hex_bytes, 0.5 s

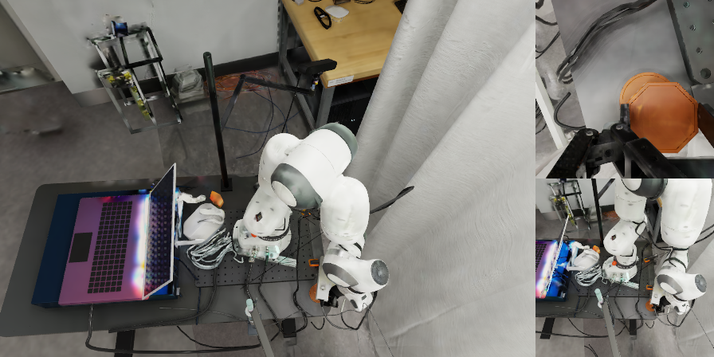R 200 1295 271, -33 94 6, 19 1 98, 63. Camera 1351, 0 87 49, 100 0 0

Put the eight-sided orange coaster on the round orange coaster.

806801802800800800BFB
